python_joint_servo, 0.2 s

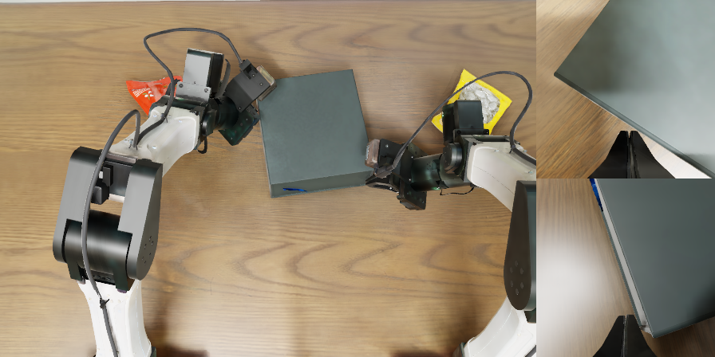R joints -1 110 58 -30 -44 -77, 337 -138 46, 10 69 -71, 99 -17 -2, 0. L joints -13 122 77 -12 22 31, 476 78 51, 41 -47 -78, -76 -65 -1, 0. Camera 37 30 917, 33 2 -94, 0 -100 -2
right.servo_j([-0.012, 1.925, 1.008, -0.520, -0.775, -1.348])
right.gripper.move(0.000)
left.servo_j([-0.233, 2.125, 1.343, -0.208, 0.386, 0.539])
left.gripper.move(0.000)

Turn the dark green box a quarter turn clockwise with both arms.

right.servo_j([-0.008, 1.922, 1.009, -0.516, -0.781, -1.348])
left.servo_j([-0.241, 2.130, 1.344, -0.208, 0.405, 0.534])
